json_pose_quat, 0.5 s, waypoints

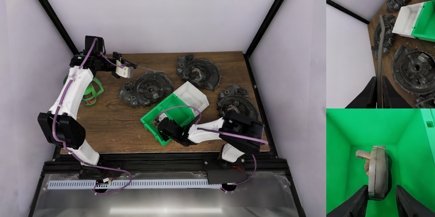R 203 -15 37, 56 38 -73, 60 -80 4, 37. L 399 99 308, 31 -80 -52, -63 23 -74, 6. Camera -141 -13 916, 46 -1 -89, -6 -100 -2
{"right": {"position": [0.203, -0.015, 0.037], "rotation": [0.096, -0.881, -0.302, -0.352], "gripper": 0.037}, "left": {"position": [0.399, 0.099, 0.308], "rotation": [0.038, 0.380, -0.784, 0.490], "gripper": 0.006}}

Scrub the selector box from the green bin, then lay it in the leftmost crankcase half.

{"right": {"position": [0.203, -0.010, 0.038], "rotation": [0.107, -0.877, -0.299, -0.359]}, "left": {"position": [0.398, 0.098, 0.308], "rotation": [0.042, 0.382, -0.781, 0.492], "gripper": 0.000}}
